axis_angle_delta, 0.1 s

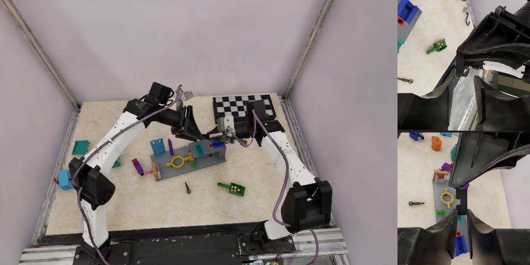R 332 -113 276, 10 96 -26, 91 2 41, 18. L 324 -65 292, -5 -86 -50, -35 -46 82, 37. Camera -131 -43 983, 56 -3 -83, -6 -100 0

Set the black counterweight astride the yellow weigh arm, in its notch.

right gripper: 0.0
left position: 0.7 -0.5 -1.0; rotation: 0.62 -0.35 0.70 1.4; gripper: 3.7
